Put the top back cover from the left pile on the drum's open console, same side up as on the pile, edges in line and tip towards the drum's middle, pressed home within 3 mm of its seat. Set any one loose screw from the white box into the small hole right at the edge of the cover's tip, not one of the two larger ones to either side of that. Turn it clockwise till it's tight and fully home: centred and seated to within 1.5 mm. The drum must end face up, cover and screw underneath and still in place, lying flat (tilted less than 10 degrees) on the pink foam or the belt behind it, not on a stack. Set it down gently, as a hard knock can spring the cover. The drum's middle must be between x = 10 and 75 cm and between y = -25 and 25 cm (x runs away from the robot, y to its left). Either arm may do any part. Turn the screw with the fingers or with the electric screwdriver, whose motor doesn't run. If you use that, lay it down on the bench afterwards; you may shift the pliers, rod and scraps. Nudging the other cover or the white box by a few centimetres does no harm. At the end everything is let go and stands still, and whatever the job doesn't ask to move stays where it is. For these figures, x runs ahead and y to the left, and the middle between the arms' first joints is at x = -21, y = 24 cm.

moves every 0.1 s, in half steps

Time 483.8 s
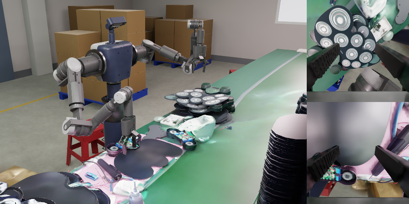C520 R466697597500600503446503416075e408666605 L579631760499600500402500480074e575615799

R512496510501494492500 L491506492500510502500
R521492518502488486500 L480516478497522504500
R557488534504476468492 L460532460493544507489e503510517
R591484547506464454492 L444546447492562511489e501516514
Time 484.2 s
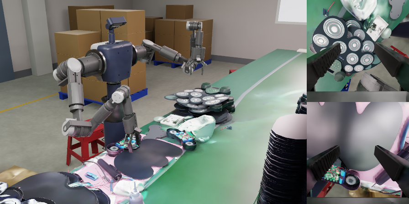C520 R476695602517598507461513409070e406668607 L574634754496600497400496505067e575616799

R602482553509460449487e472528519 L442552451494568511483
R604482555510460445494e466530520 L435554444492570513492
R573478568520466445489 L432554439492572513486
R544474585534470447493 L432554439492572513491e480536466
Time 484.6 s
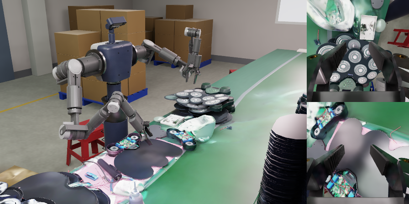C520 R497688618552581529500533406055e400676614 L563645744487599497417491555047e572623795

R500466593548482456488 L430554439492572513486e478532464
R466460598561492464494 L431552441492572513492
R440458589569502476490 L430552439492572513485
R425460580575506487495 L430552439492572513491
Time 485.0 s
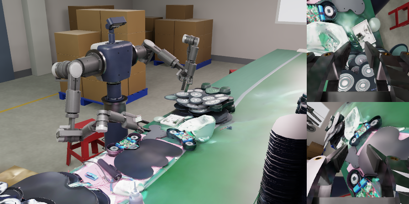C520 R490676638567543561519569430041e389688632 L551655732479598501459490591029e568628787

R422460572575508491492 L427552440492572513486
R421460567574510493500 L427552440494572513492
R431466559564508495494 L427552440494572513487
R442474551555506498500 L429550441492572513493
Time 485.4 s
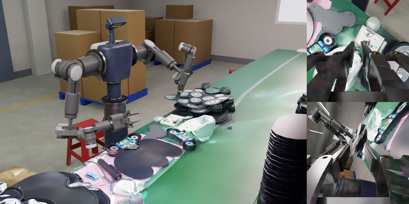C520 R475666651572505570522593471033e381695656 L538666720473596509514494599011e562632777

R461482536537504498500 L438542448494560511493
R475490524522504500500 L445536456494550509500
R488496512510502502500 L459524468495534507494
R495504503 L469514480497520504500
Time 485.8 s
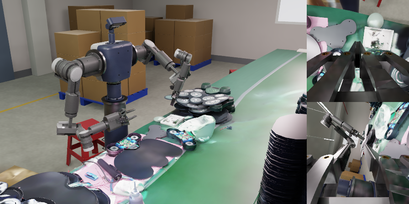C520 R471663656573494568522596485032e378695667 L530673713473595515545498590000e557632769

R500506500 L482506489500510502500
R500506500 L487502494e501494496
R498504500 L491500494
L494500497
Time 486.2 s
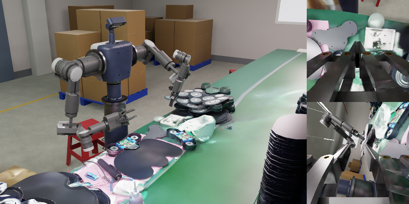C520 R471664656573494568522596485032e379695667 L528673712472595516547499588000e556631768

L492500497
L491500496
L494500497
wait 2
R495512505504502501500 L492506497
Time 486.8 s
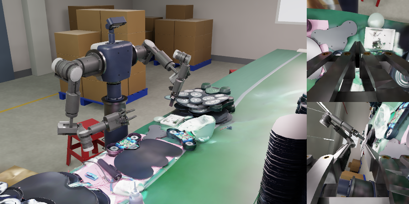C520 R471664656573494568522596485032e379695669 L528673712472595516547499588000e556632768

R488522510508502501500 L489514494
R468538529518506503500 L480528488
R454550545526508503500 L470540485
R444554561530510503500 L464548484
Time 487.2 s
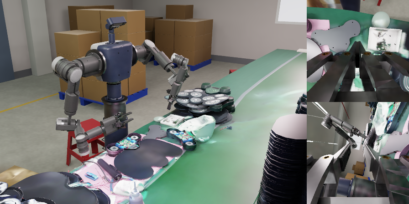C520 R464672663576487564520598496032e372693682 L524679709473595515547499588000e553635767

R443550569530510505500 L464550484
R450550574525510507500 L464550484
R458550576519512505500 L462550483
R470552578513512506500e431446591 L464548484500506502500
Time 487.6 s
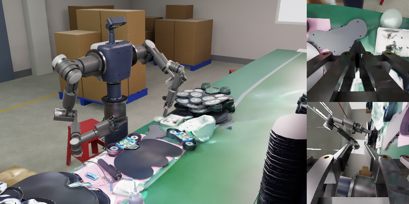C520 R455682676582480554518598508032e363685705 L517690705473595516548499588000e549640765

R478554579511510508500e426444576 L468548486500510502500
R483556582504508511500 L473548489502514500500
R494556578500510510500 L477546492502518500500
R503552576498510510500e459444558 L481544493502522502500
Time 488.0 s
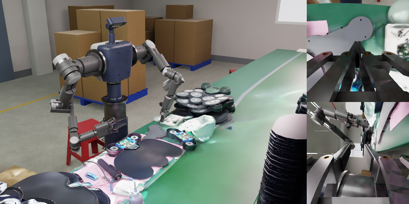C520 R453692690586484549513599508032e355675718 L513698703474595519556499583000e545643763

R505550576496510509500e451444548 L485544495502526502500
R498546583496508509500 L488536498502524500500e467516482
R501542577496510509500 L490530498502520500500e466518484
R506528548499508508500e470462523 L485520495502514502500
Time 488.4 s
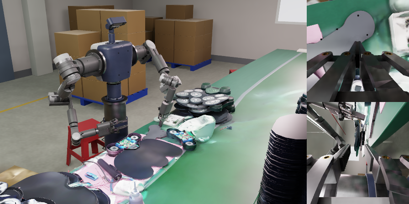C520 R455703706591493542506600503032e349664729 L510707702477594525570499571000e540645759

R506518521501506504500e454482494 L490512498500508502500
R504528523497504504496 L496506499
R510540524495508507500 Le486512498
R513538521497510508495e484482507 Le484512497
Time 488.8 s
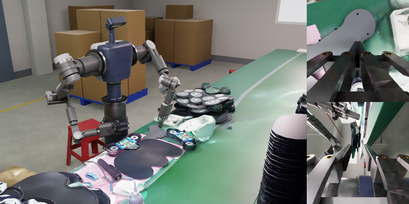C520 R457710710593498536502600500027e345660731 L510708702478594525572499569000e538646759

R513532521499510506500e474486497 L496500499
R502522521
R502512513500502502500
R501506504e479498490
